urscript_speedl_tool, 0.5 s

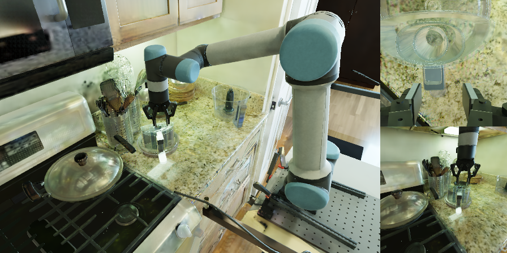R -118 559 806, 0 100 0, 98 0 21, 39. Camera 755, 0 59 81, 100 0 0

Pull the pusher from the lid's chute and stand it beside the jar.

speedl(in_tool([0.000, 0.002, 0.000, 0.00, 0.01, 0.00]), a=5)
rq_move(138)
